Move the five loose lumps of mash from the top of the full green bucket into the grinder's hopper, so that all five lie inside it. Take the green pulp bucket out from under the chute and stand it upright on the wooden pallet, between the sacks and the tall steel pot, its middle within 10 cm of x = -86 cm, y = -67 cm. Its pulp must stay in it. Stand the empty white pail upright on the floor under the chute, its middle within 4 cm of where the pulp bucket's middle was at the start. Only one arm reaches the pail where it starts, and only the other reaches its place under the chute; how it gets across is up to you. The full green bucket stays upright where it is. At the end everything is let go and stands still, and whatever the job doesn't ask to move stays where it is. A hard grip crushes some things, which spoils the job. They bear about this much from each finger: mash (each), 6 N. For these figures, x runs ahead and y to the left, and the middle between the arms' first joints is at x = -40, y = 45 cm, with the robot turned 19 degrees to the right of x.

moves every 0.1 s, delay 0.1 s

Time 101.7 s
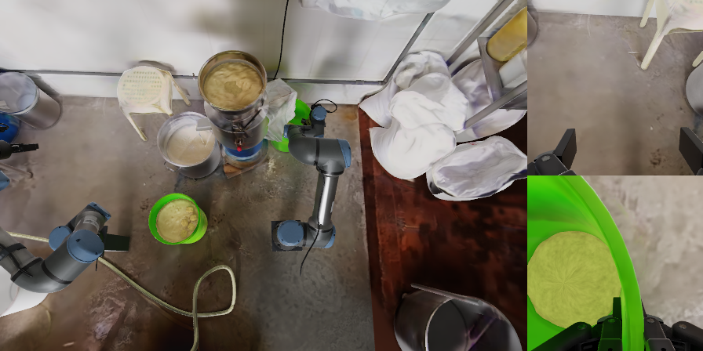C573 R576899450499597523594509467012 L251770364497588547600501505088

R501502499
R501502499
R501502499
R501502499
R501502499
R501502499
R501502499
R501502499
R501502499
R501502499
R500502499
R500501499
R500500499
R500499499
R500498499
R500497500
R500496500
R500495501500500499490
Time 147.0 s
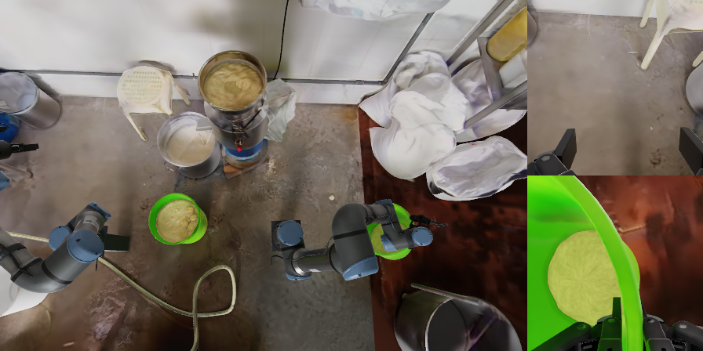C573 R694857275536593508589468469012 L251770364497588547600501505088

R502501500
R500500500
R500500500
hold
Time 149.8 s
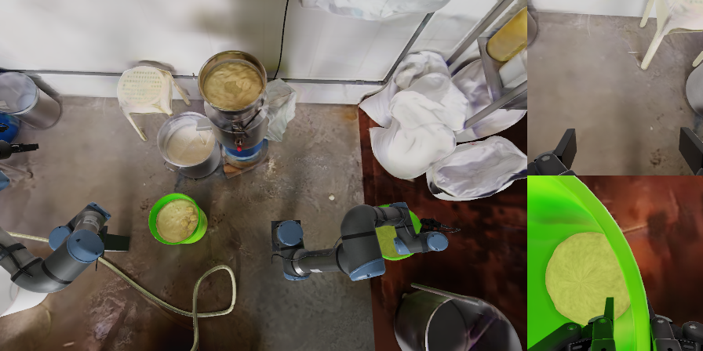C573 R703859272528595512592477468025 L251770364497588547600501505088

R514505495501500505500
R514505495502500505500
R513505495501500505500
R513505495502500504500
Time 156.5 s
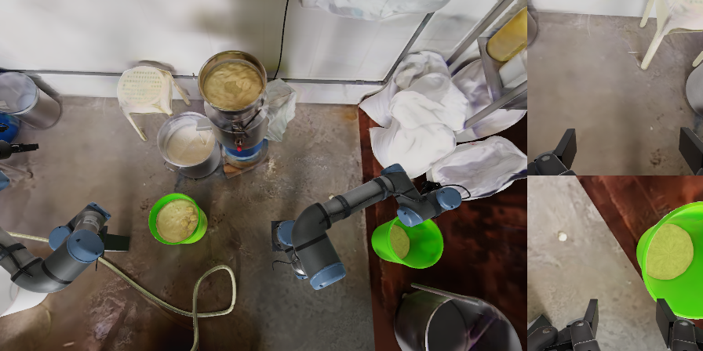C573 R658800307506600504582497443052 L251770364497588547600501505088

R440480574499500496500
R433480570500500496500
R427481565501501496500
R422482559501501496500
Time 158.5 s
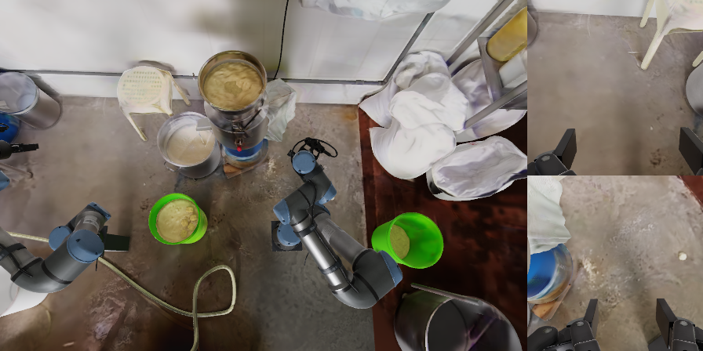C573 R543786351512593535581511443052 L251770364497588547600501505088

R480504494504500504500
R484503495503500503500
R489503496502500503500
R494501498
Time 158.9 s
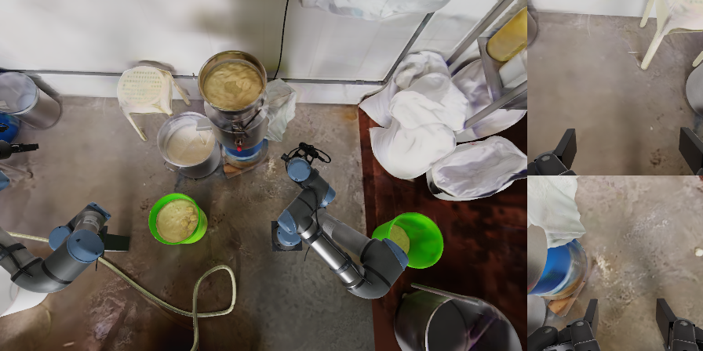C573 R537787349508592539581517444052 L251770364497588547600501505088

R498501499
hold
hold
hold
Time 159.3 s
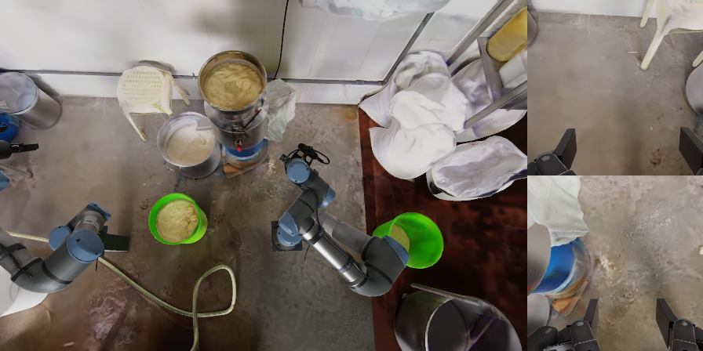C573 R536787349507592539581518444052 L251770364497588547600501505088

hold
R496500502
R485501506499501501500
R467503512498503503500
R448505517496504504500
R430510520495506505500
R415515520494507505500
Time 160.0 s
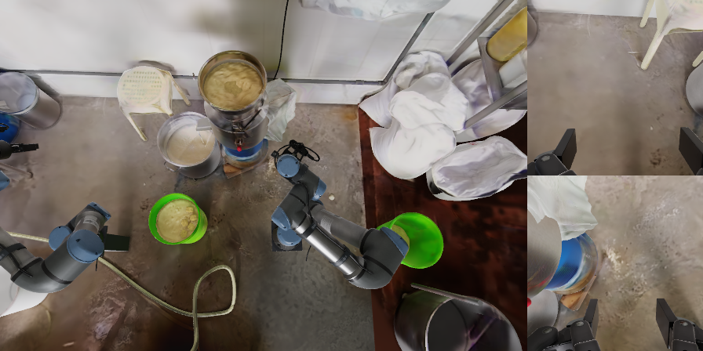C573 R523789353506593536578519440052 L251770364497588547600501505088

R401523516494509506500
R389531509493510505500
R380542500492512504500
R374552489491513503500
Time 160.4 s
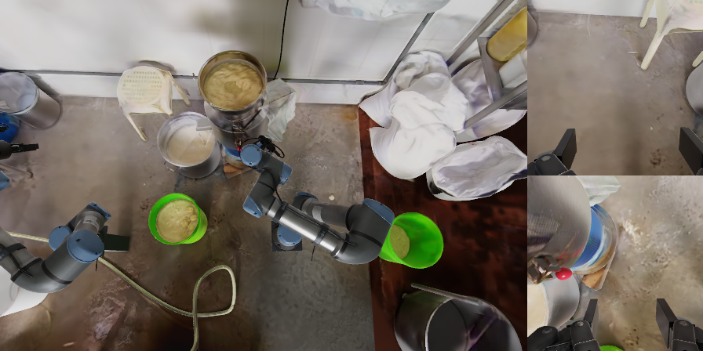C573 R482800358503596527568518429052 L251770364497588547600501505088

R374562477491513502500
R377572464492513501500
R385580453493514500500
R394587442494514499500
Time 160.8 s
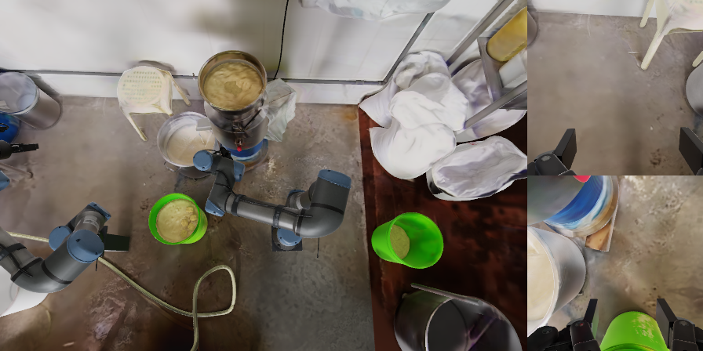C573 R437825347505599516554511417052 L251770364497588547600501505088

R408590435494514497500
R423592431495513496500
R438589431496513496500
R452583434498511496500
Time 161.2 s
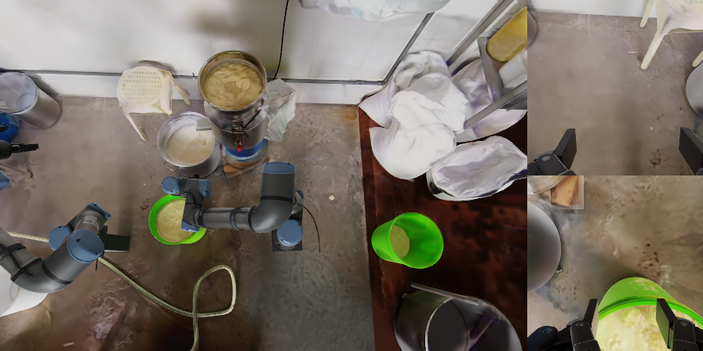C573 R408858323511599508540503408052 L251770364497588547600501505088

R465574440498510496500
R476562450499508497500
R485547463499506498500
R491529477500503499500
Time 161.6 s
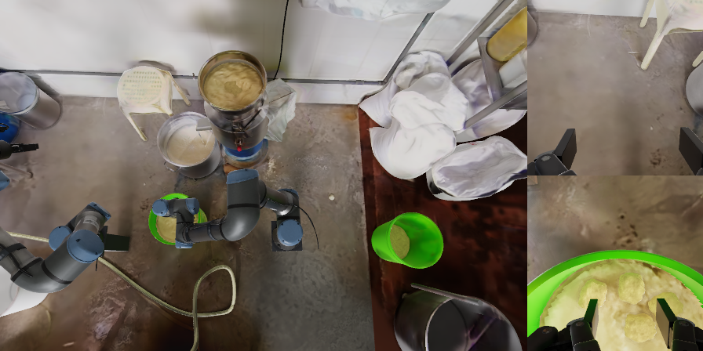C573 R399879305516599506530500405052 L251770364497588547600501505088

R496513490
R498503497
hold
hold
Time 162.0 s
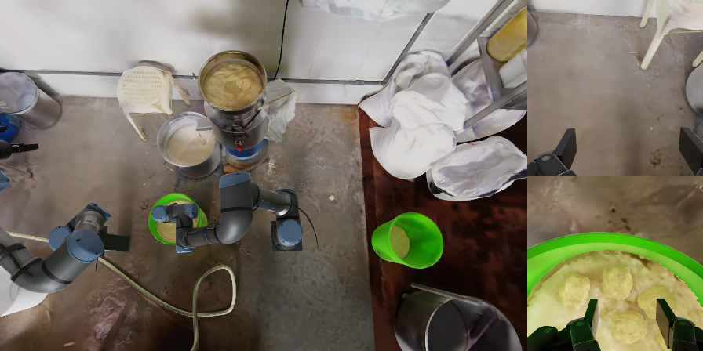C573 R397884301517598505529500404052 L251770364497588547600501505088

hold
R501506502500500500493
R502512504500500500493
R503516506500500500494
R504517506
R504516506
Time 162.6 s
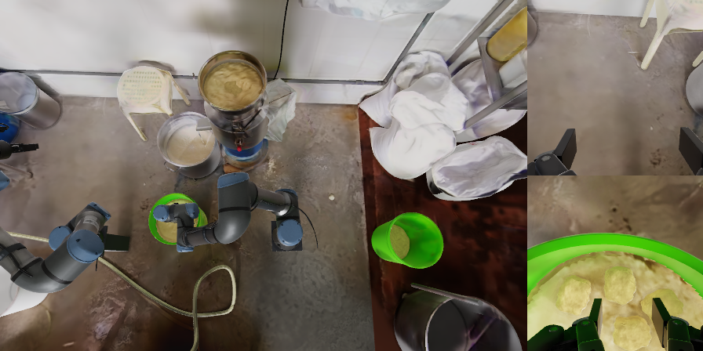C573 R398889303516599505528500404046 L251770364497588547600501505088

R503512504
R503512503
R503514502
R504518502
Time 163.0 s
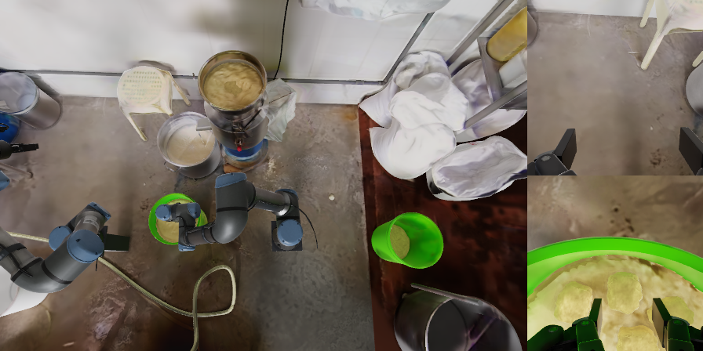C573 R399892304516599505528500404046 L251770364497588547600501505088

R504518502
R504517502
R503512502
R503510501
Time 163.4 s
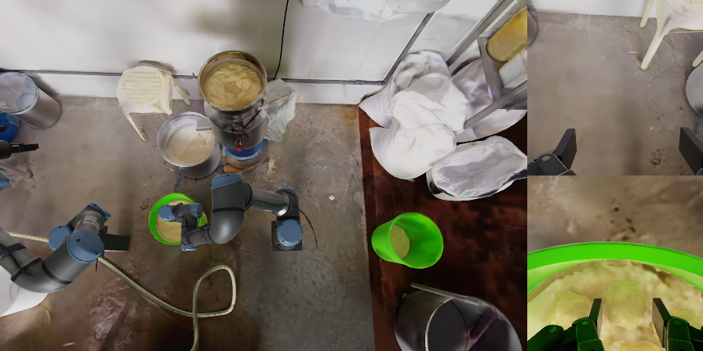C573 R400898304516599505528500404046 L251770364497588547600501505088

R503509501
R502507501500500499485
R501503501500500499485
R500501501500500500485
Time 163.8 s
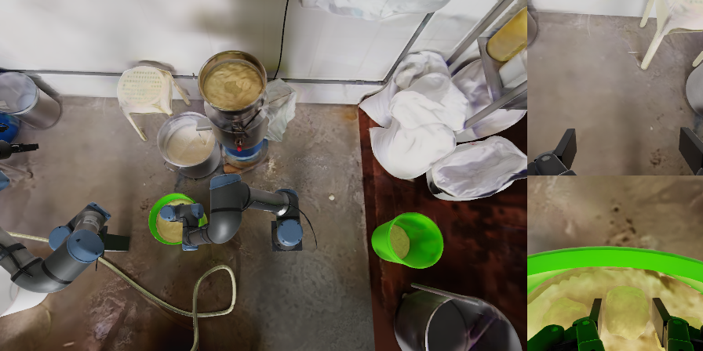C573 R400901304517598505528500404039 L251770364497588547600501505088

hold
hold
hold
hold
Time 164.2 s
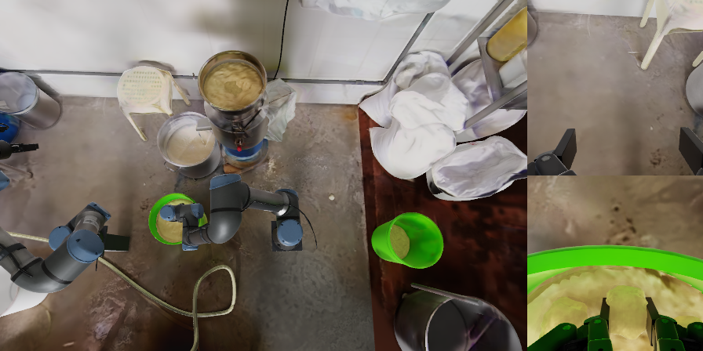C573 R400901304517598505528500404030 L251770364497588547600501505088

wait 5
R500492500
R499484500
R494462498
R489447497
R490436501
R494437506
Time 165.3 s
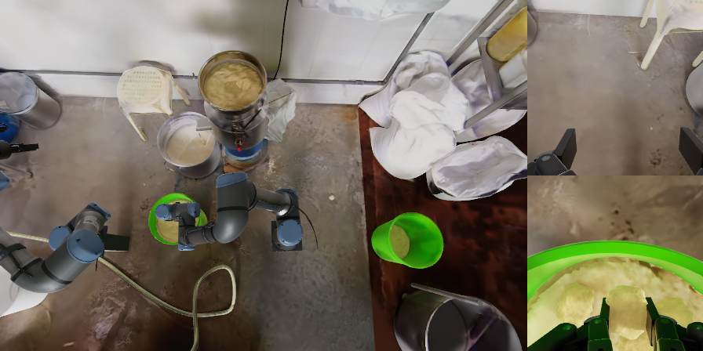C573 R398888304517598505528500404030 L251770364497588547600501505088

R503440518501500502500
R510444527503500504500
R516447534503500505500
R517449534503500504500
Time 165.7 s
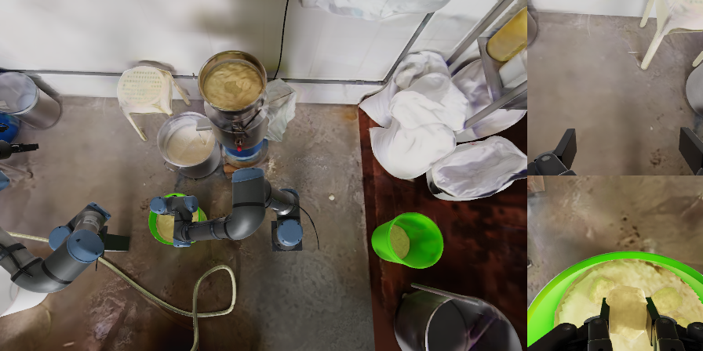C573 R401865312513599508528504404030 L251770364497588547600501505088

R516448534503499504500
R517449534503499504500
R517448534503499504500
R517449534502500503500
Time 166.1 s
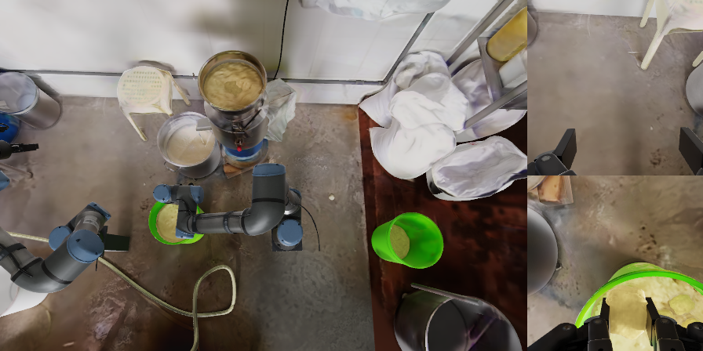C573 R407847324509599511529508405030 L251770364497588547600501505088

R515447534503500504500
R516448535503500504500
R517448535503500504500
R516448535503500504500
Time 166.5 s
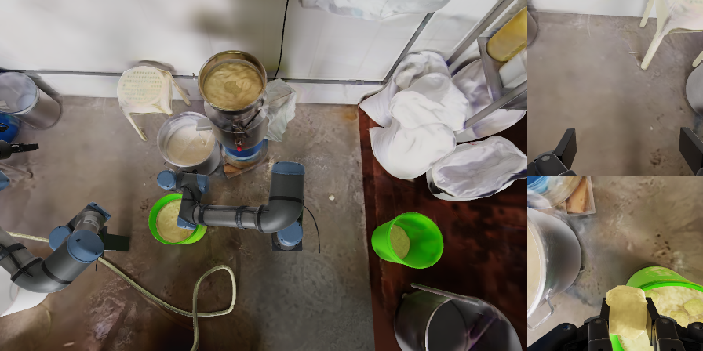C573 R412831335505599514529512405030 L251770364497588547600501505088

R516447534503500504500
R516447534503499504500
R517448534503499504500
R517448535503499504500
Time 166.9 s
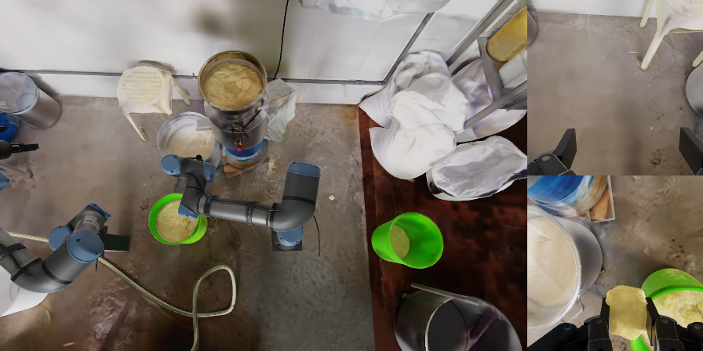C573 R418811349500598518529517406030 L251770364497588547600501505088

R517448534503500504500
R516447534502500504500
R517448534502500504500
R517448534503500504500
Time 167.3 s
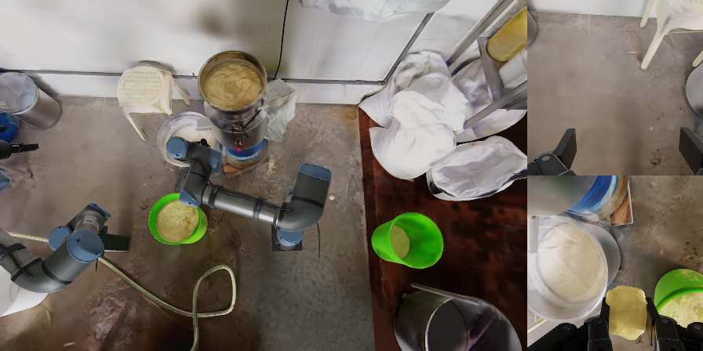C573 R424792362495598521528521406030 L251770364497588547600501505088

R517448534503500504500
R517448534503500504500
R518448534503499504500
R517449534503499504500
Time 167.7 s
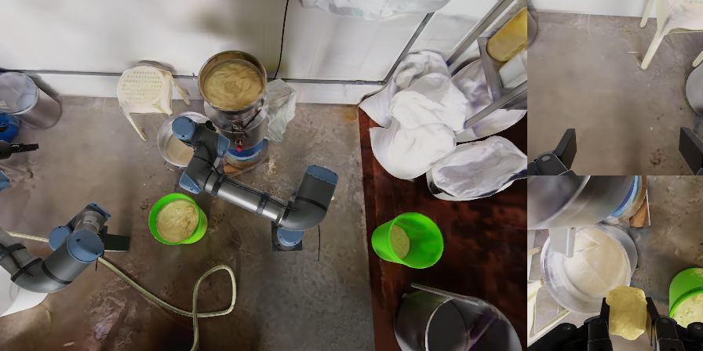C573 R429776372491597524527526407030 L251770364497588547600501505088

R517449534503499504500
R516449534502500504500
R517450533502500504500
R517450534503500504500
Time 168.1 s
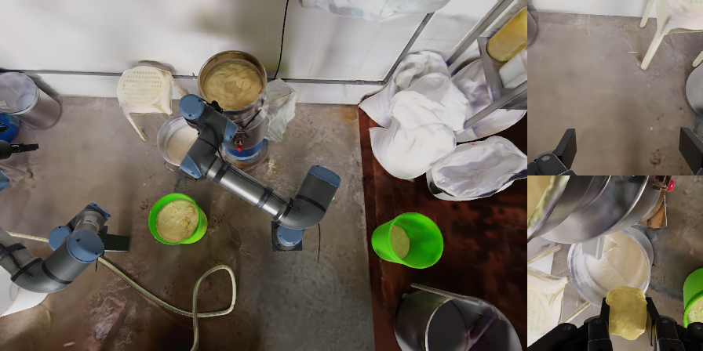C573 R436755386485595528526531408030 L251770364497588547600501505088

R521453535502500502500
R523456537
R526458539
R527459539
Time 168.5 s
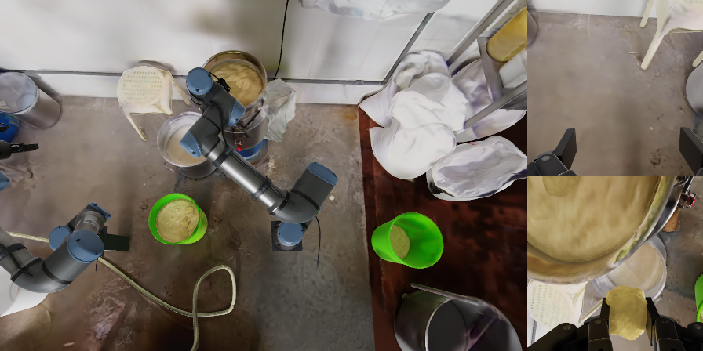C573 R443741398483594529525533409030 L251770364497588547600501505088

R518474525
R508489511
hold
hold
